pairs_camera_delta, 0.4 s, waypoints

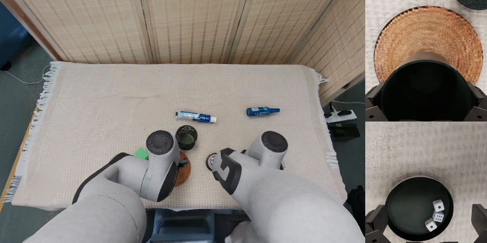R 252 214 802, 3 49 87, 4 87 -50, 85. L -48 183 786, 2 40 92, 100 -6 0, 72. Camera 876, -1 -37 -93

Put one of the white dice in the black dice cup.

R: position x=-9 y=-6 z=+9 rotation rx=-0.2 ry=-0.9 rz=+0.3 | L: position x=+4 y=-3 z=+6 rotation rx=+1.3 ry=-0.1 rz=+0.6 grip=-40
